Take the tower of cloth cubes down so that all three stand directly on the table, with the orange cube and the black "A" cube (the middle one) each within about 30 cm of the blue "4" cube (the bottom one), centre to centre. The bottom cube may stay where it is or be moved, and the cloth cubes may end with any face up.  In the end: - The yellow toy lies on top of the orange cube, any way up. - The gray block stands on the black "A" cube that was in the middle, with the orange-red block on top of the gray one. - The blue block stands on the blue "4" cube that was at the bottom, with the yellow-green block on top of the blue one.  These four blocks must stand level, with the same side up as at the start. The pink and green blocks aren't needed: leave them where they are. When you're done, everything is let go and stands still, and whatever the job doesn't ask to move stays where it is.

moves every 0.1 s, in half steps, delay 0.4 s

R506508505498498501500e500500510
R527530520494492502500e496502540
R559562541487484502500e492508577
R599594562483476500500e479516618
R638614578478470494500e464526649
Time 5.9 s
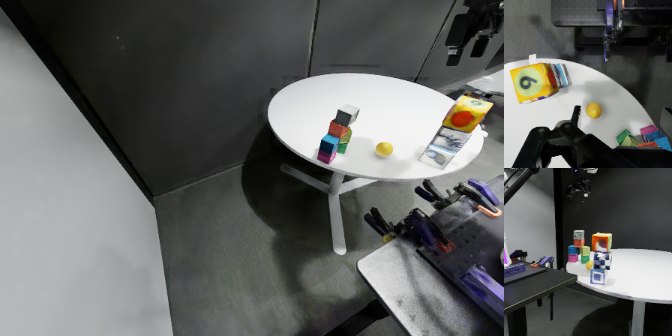C545 R625556378511597481410502457088e637455278

R664614584478466486500e448538661
R673598580478464479500e436546654
R662570571482466476500e430548629
R624538559488472477500e437540594
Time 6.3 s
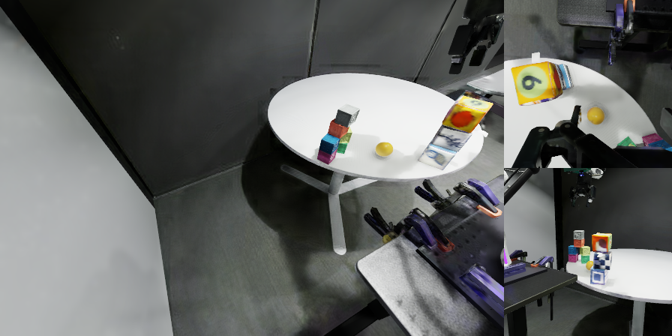C545 R633565381511597476413498451088e636455286

R573512544493480483500e455528557
R535496532496486488500
R516490523500492493500
R512488516499494496500
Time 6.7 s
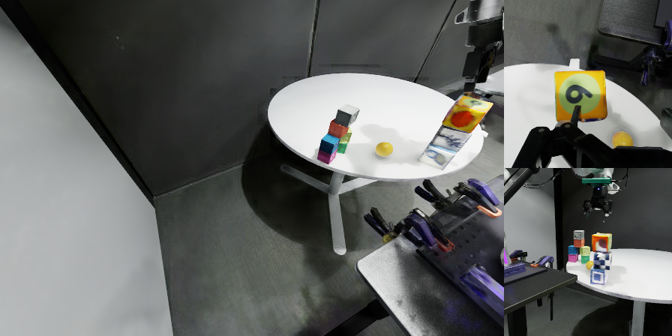C545 R657580389520593469421497439088e631460304

R511488512
R511490509
R509492506
R504496502
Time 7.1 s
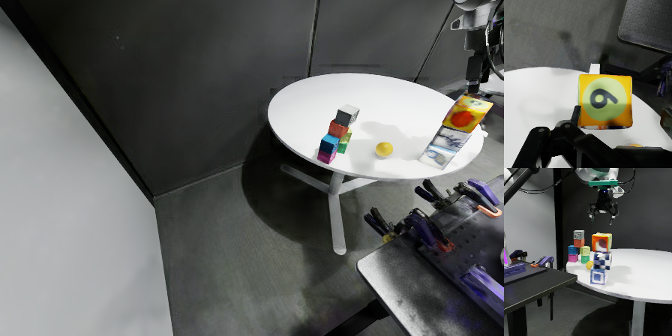C545 R662582392526591468424499435088e626463310

hold
hold
hold
hold
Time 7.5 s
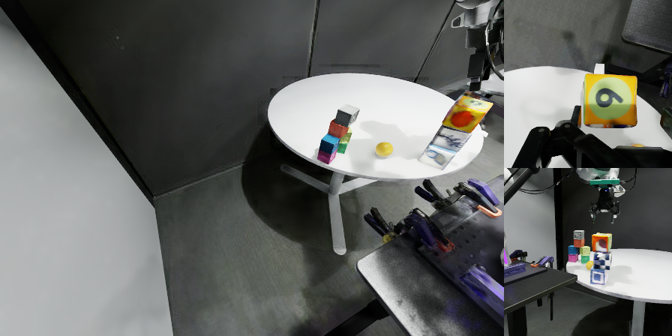C545 R663581394528591469425500434088e626463310

hold
hold
hold
R510514497503500500500
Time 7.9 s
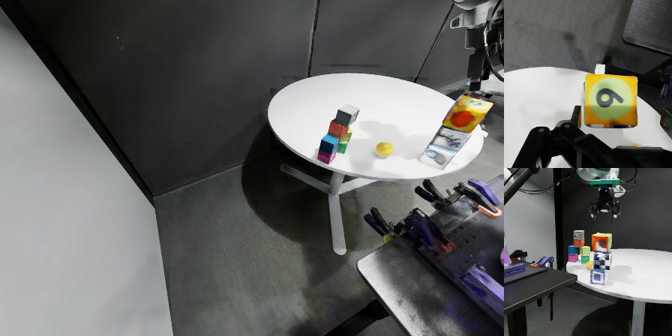C545 R663581394528590468425500434088e625463311

R519528496
R521552495
R518574494506500501500
R512588496506500501500
R503594498505500504500
R497588500506500505500
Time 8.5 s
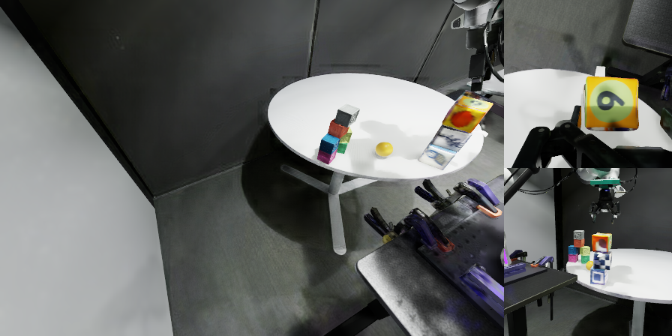C545 R665581393529590467425500434088e625464311

R492582503505502506500
R492566499505502506500
R489554495503502508500
R489538495503502508500
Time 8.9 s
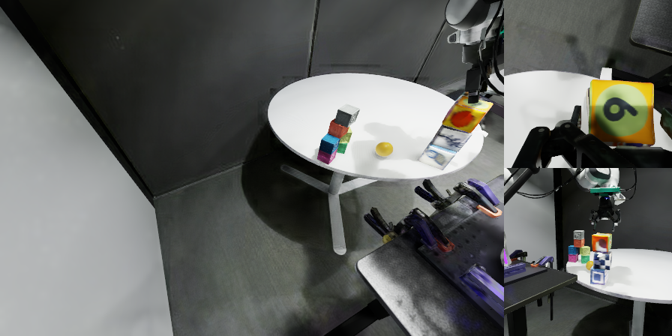C545 R667591392531589468426502433088e623466315

R490526497506502508500
R490518500506502508500
R490516500506504508500
R490516500506504508500
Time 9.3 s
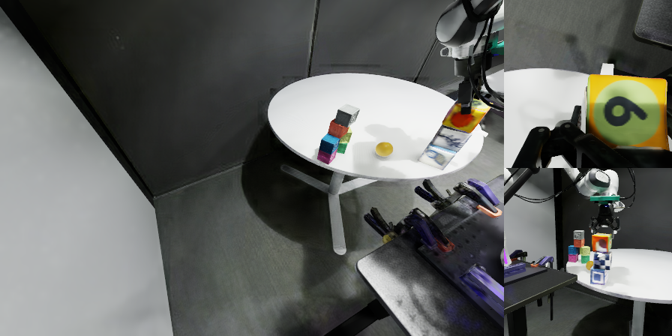C545 R667599392532589467426501433088e620469319

R490516500506504508500
R492512499505502506460
R494506499504502505460
R494502499502500503460
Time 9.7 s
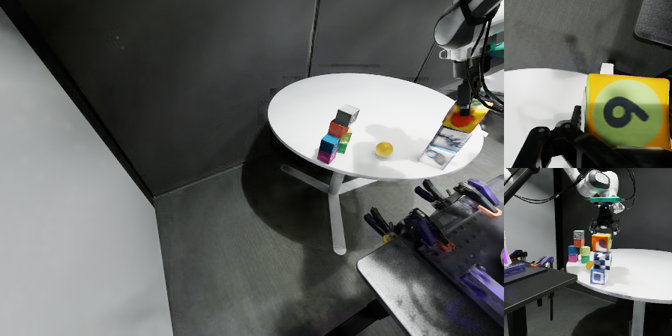C545 R667600391531589467426501433088e620470320

R494498499502500503460
R495474496501500502460
R496452498501500502460
R502414513500500500460
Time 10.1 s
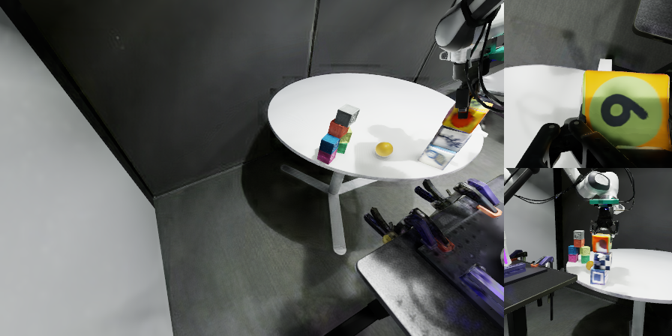C545 R667602392529590468425501434073e621470320

R508384524
R525384566496496498490
R536396602496496495490
R545458628495496494490
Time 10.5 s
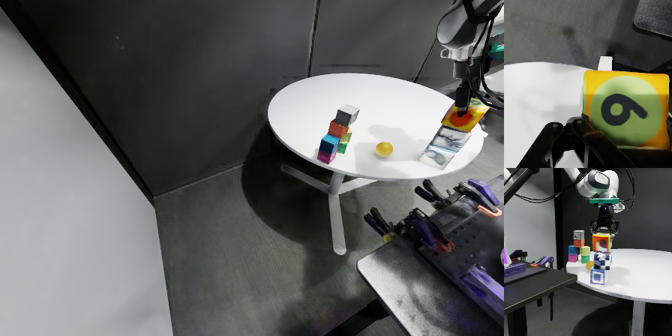C545 R666600393527591470425500434071e622469319

R546518639493496493490
R543586632489496491490
R538634621487496489490
R529662602486496491490
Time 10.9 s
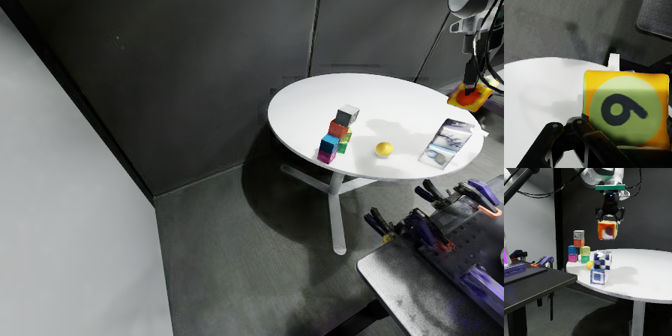C545 R668585402525593473426500433071e625467318

R524672591489494491490
R521672581491494491490
R519670570494494492490
R515654558495494494490
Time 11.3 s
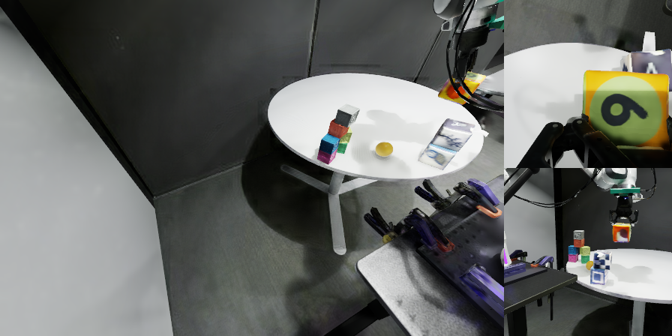C545 R673593418525593473426500432071e624479332

R512640548498494494490
R508610539498496494490
R505586531499496496490
R500554524
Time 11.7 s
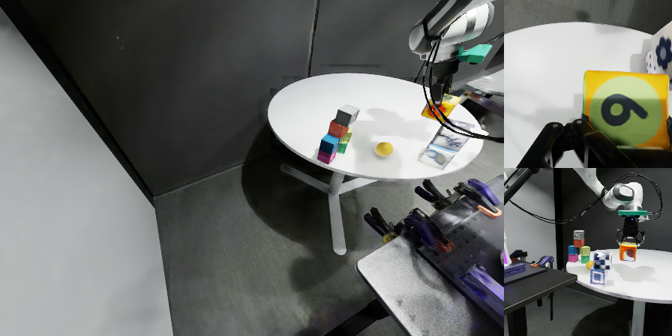C545 R675617427527592470427499431071e624497346

R500532520
R497518517
R497512512
R497514510
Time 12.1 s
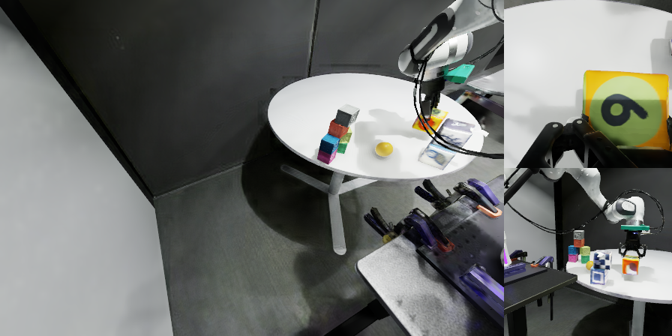C545 R677632430528591471428500430071e625509351

R497514507
R498514504
R498512501
R499506498
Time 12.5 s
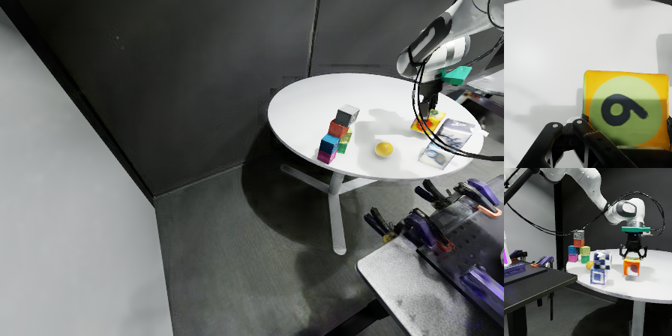C545 R677634432528592472429500430071e626511352

hold
R500494497
R500492497
R502494499
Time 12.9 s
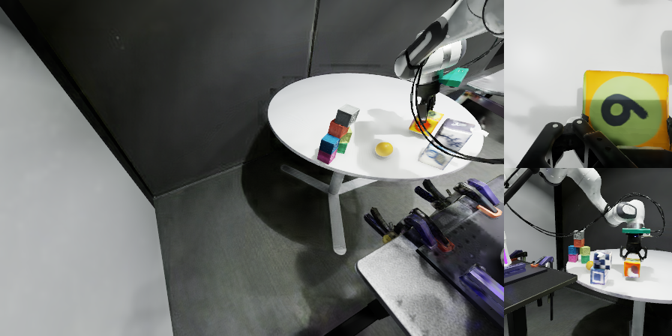C545 R676636433529591472430501429071e625513353

R502496496
R502496496
R500498497
hold
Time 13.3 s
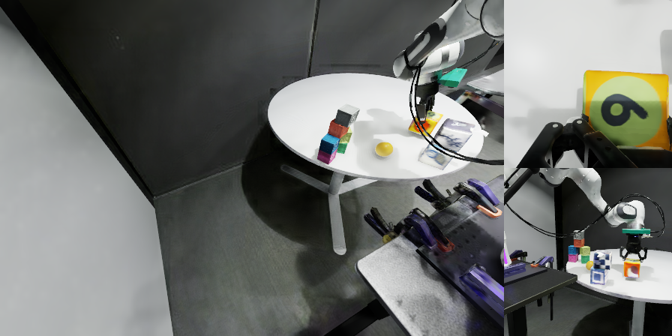C545 R676636433529591471429500429071e625514353

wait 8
R501508502
R503518508
R502524503
R500530500
R501528502
R501522504
R500516510
R501512512
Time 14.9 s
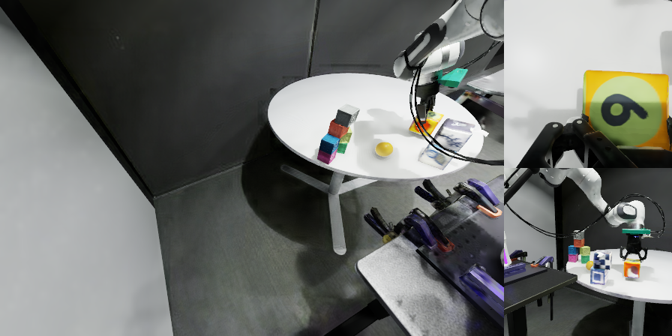C545 R677636432530591470429500430071e625515353

R499512513
R499512513
R501512512502500499517
R502510513502500499517
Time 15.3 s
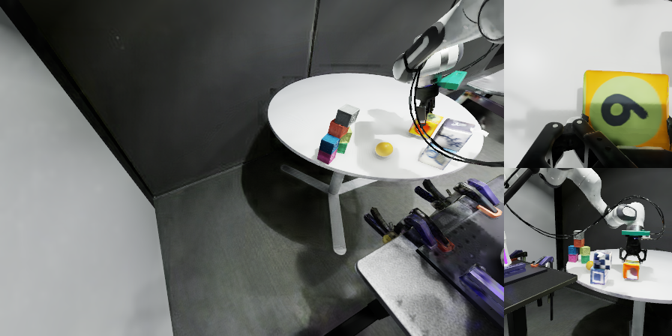C545 R677638431530590469429500430071e625516353

R503508510500500500517
R503504508500500500512
R504478505
R503454500
R499412496
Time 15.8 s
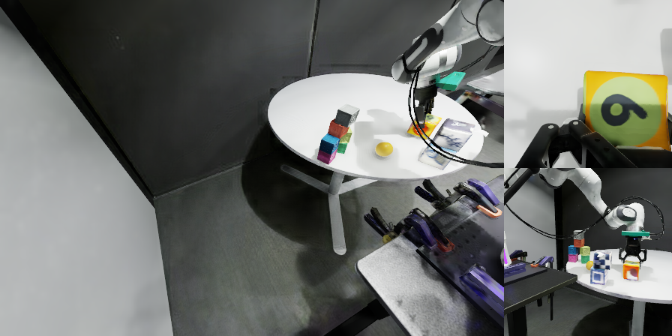C545 R676639432530591470429500430081e625517354

R497374485
R490342458
R480324431496502501500
R466338384493502500500
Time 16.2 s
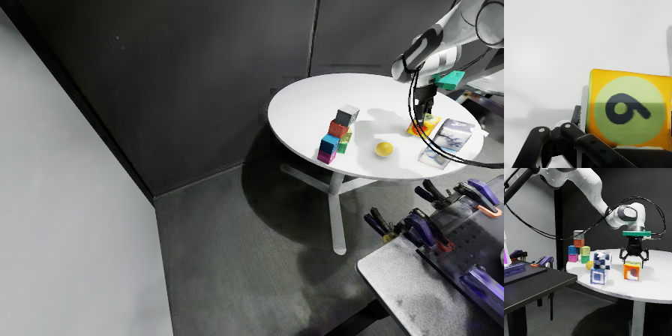C545 R677638434530591471429501430088e626516354

R453358349491502501500
R444396316491502501500
R437426296492504503500
R439460302495502504500
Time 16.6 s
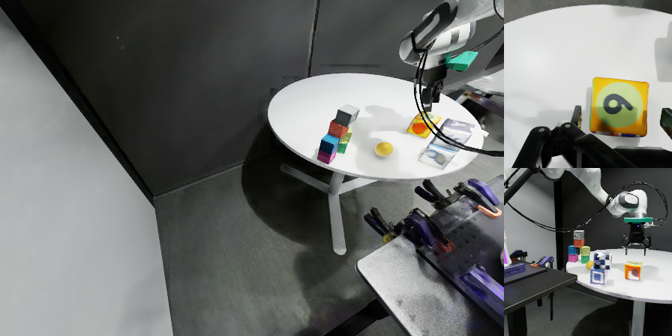C545 R677619435530592473427503432088e625506349

R444482316
R455500348
R465508375
R476504411
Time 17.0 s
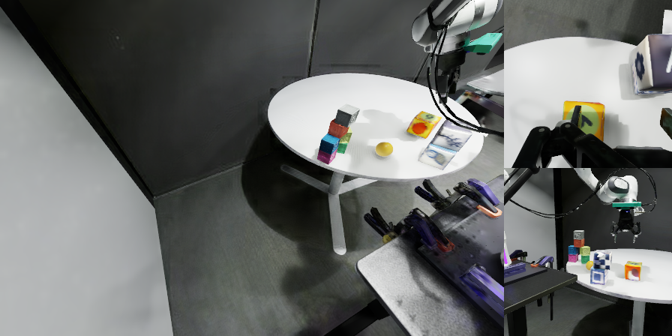C545 R671604418530591469425502433088e619487338

R486498439
R494492457
R495490466
R496490471
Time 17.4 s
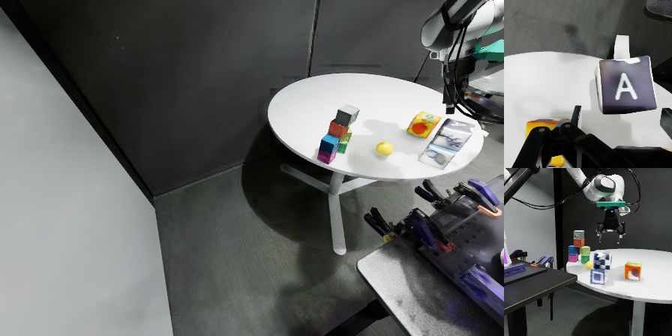C545 R665605400528591468425501434088e618476327

R495494476
R498498484
R500502493
R502504499
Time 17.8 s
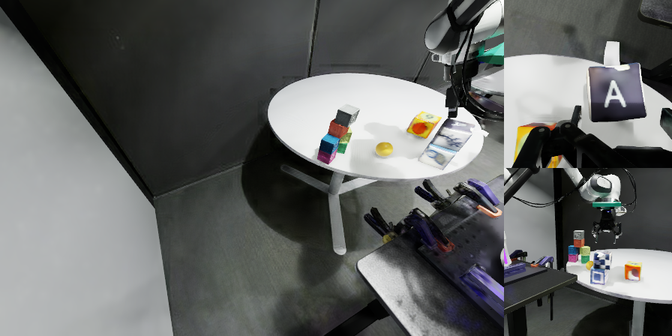C545 R665605396528591469425501433088e618473324

R502504503
R504502505
R504502505
R504502505
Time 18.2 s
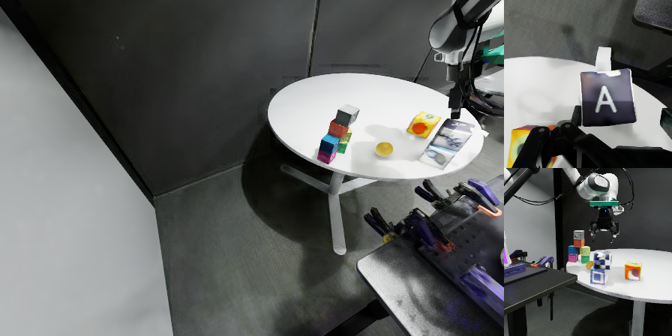C545 R664604393528591469426500433088e619471322

R504502505
R504502505
R504502505
R504502505
R504502505
R504502505
R502502503
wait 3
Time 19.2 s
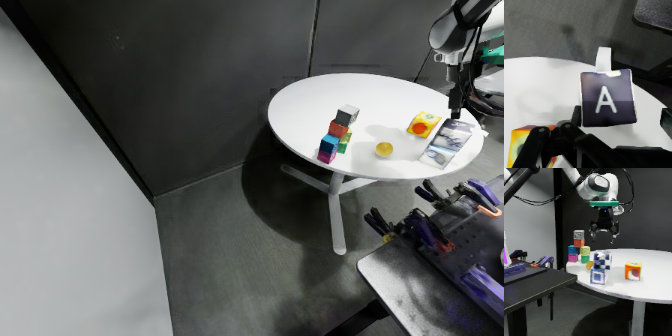C545 R664604394528591469426500433088e619471322

hold
hold
R513508498500494500500
R526516496502486499500
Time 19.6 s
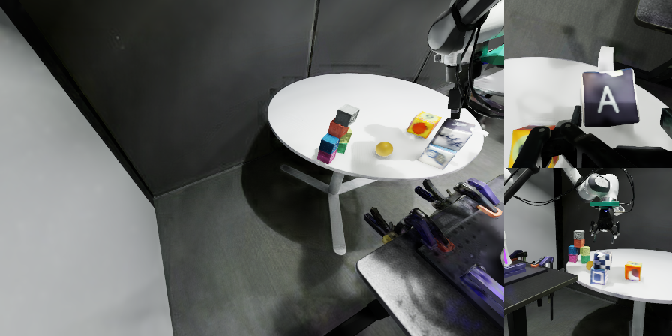C545 R664604394529591469426501433088e619472323

R530538493502478499500
R528556487501472502500
R517570486500478503500
R508576487498484504500
R501570492498490504500
R498564494498494504500
R494552492497496507500
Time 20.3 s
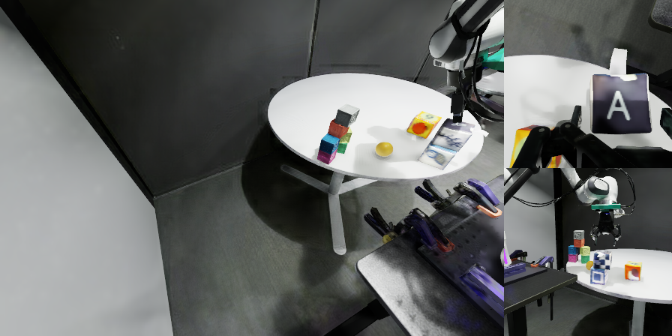C545 R668609394532591473431503428088e618473324

R492542489497496507500
R490526493499498508500
R490516497499498508500
R492510499500498507500
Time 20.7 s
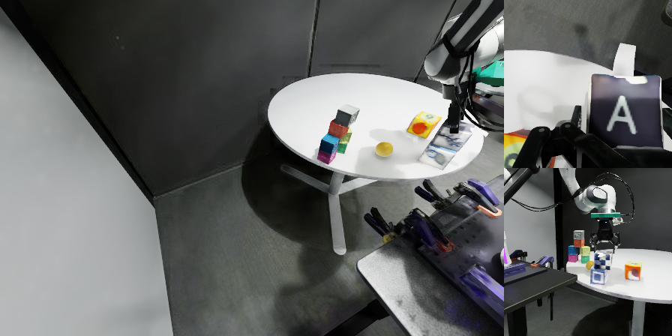C545 R670618393535590473434503425088e617477329

R493508500500498507500
R493506500500498507500
R493506500500498507500
R493506500500498507460
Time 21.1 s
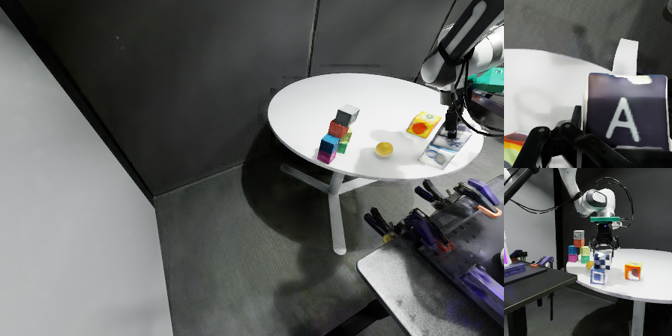C545 R669621392535589472434502425088e616479330

R494504499501498504460
R497500500500498503460
R497498500500500503460
R496474501501500502460
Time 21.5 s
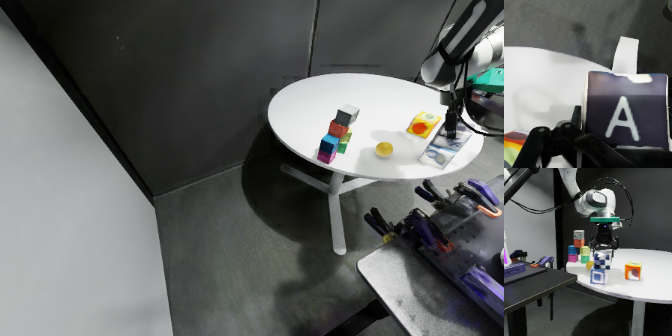C545 R669622392534590472435501424086e616479331

R494450502500500500460
R467438536500516500460
R442430564497530500490
R414446599497548500490
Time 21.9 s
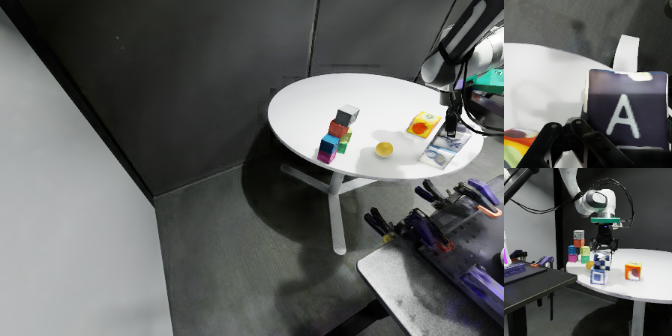C545 R669622392532591473435500424072e617479331

R395468622498562497490
R394506633495568494490
R399540637494572492490
R411578633491572491490
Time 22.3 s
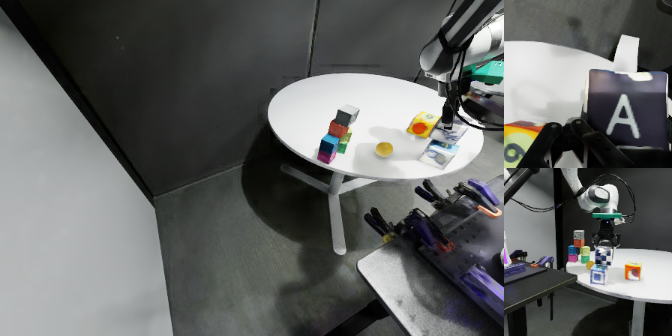C545 R664616398528592471430499429072e617479330

R419602627490574490490
R437616604490564490490
R449622586490556490490
R466606559491538491490
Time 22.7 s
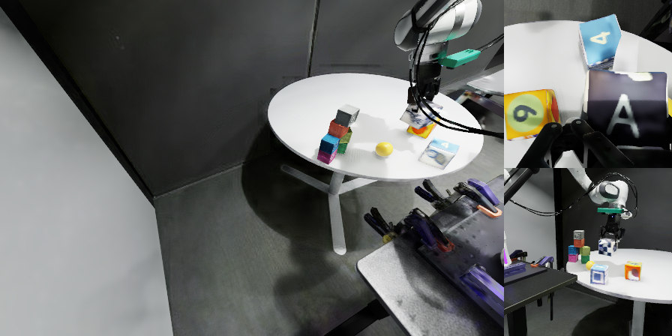C545 R646613416514593466411497455072e616488338

R476586542491522491490
R486552525493512490490
R488526514494506492490
R490508507494504492490
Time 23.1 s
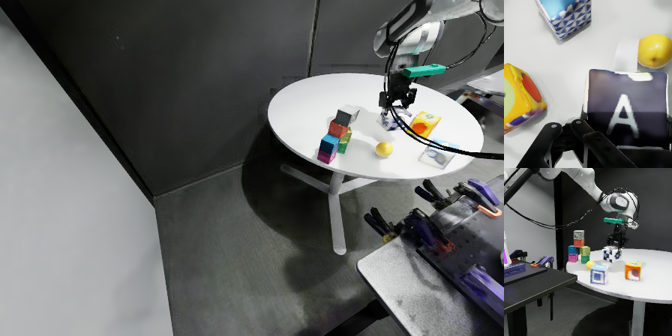C545 R636628430503592461401496485072e618510350

R490500500495504494490
R492498496495506494490
R494500492494506492490
R497502492495504494490
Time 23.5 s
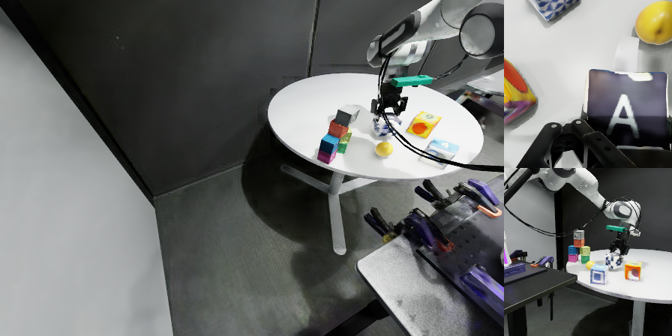C545 R635636435501592460401497490072e620522354

R499504496496502495490
R503504498
R504502499
R504498499
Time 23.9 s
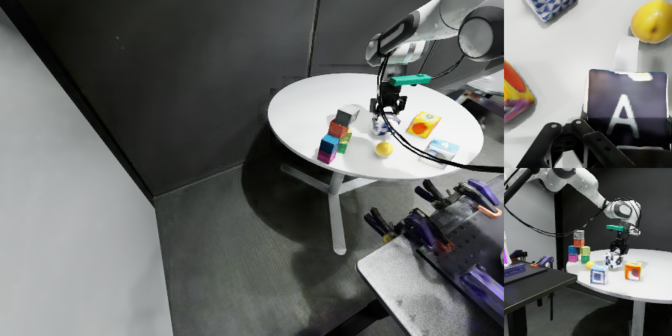C545 R634636435501591459400498492072e621523354

R506496498
R506496498
R503496498
hold
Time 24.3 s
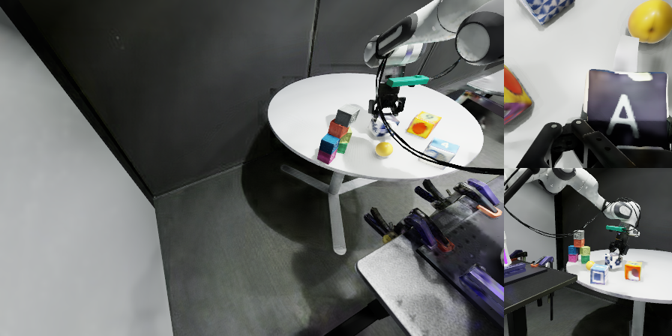C545 R633637435502591458400499493072e621525354

hold
hold
hold
hold
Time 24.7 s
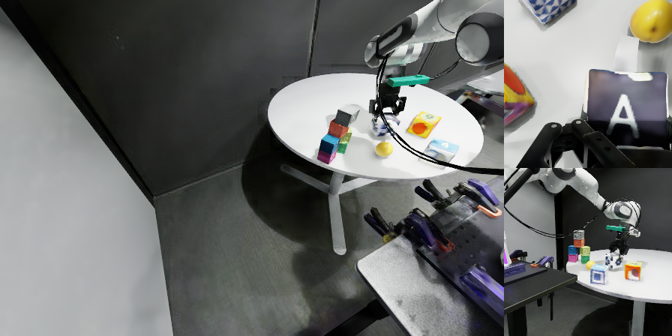C545 R634637435502591458400499493072e621525354

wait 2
R501508504
R501518509502500499490
R501526504
R500532503500498500490
R501528504
R499522508
R497516512
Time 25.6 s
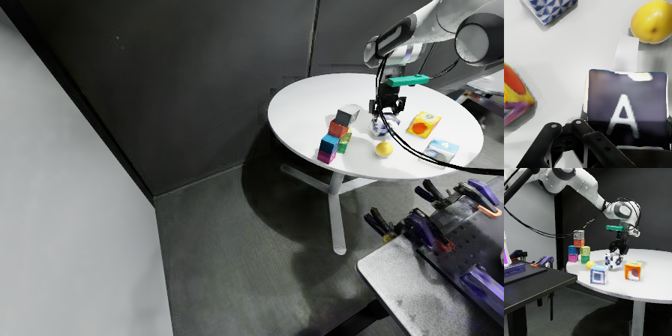C545 R634637435503591458400500492072e620525354

R498510514
R498510514
R497510512
R500510510503500500516
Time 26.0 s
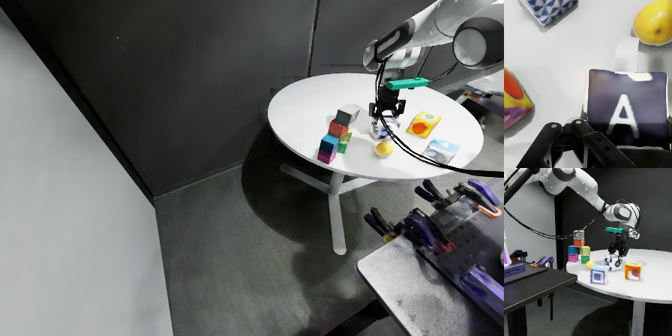C545 R634639433504590456400500492072e620526355

R500508507501500502516
R502504506501502502516
R501500504501502502510
R501474502
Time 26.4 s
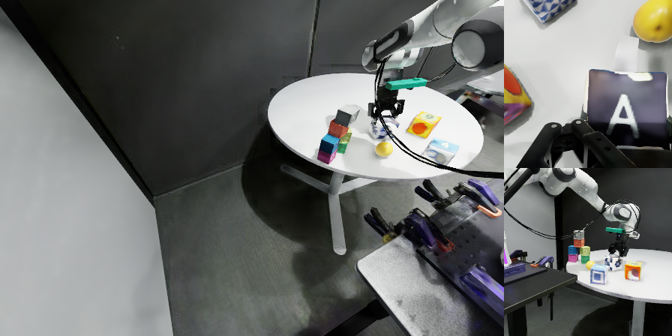C545 R634640434504590457400500491072e620527355

R500450500
R490408493
R481370484
R448346461505488504500
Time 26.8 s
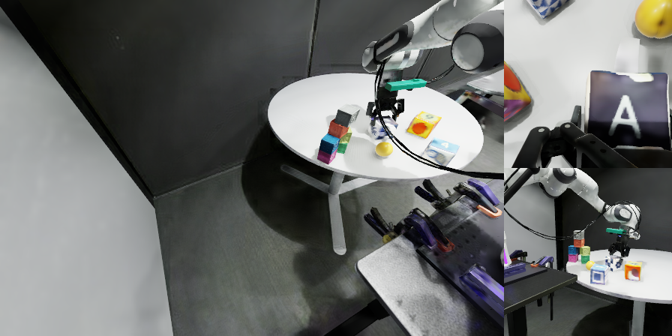C545 R634640435504591458400500492088e621528355

R417340436512476506500
R390348412519464509500
R376358392521458512500
R373372375522456514500
